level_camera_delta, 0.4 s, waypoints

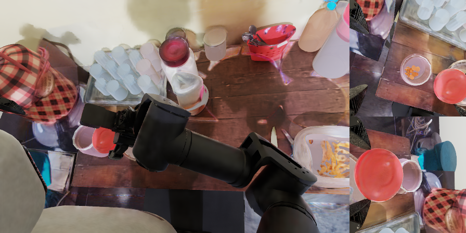R -354 566 165, -73 68 8, 12 1 99, 91. L -607 464 188, 17 99 4, 25 0 -97, 92. Camera 716, -23 91 36, 97 24 0

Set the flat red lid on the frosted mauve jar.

R485505505501501500494 L500500500500500500501
